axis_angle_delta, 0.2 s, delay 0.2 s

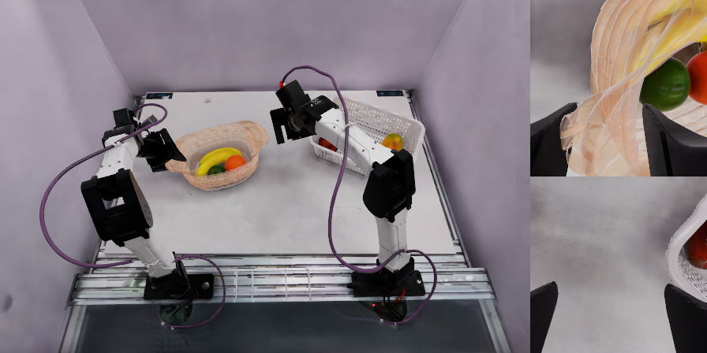R 428 -49 170, 58 9 -81, 24 -97 7, 82. L 371 335 119, 45 -34 -82, 25 -84 49, 51. Camera -180 34 949, 51 1 -86, -1 -100 -2

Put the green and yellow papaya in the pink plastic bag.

right position: 1.8 -8.2 0.7; rotation: -0.24 -0.04 -0.97 17.4; gripper: 8.3
left position: -0.3 -0.2 0.0; rotation: -0.80 0.36 -0.48 1.3; gripper: 1.1
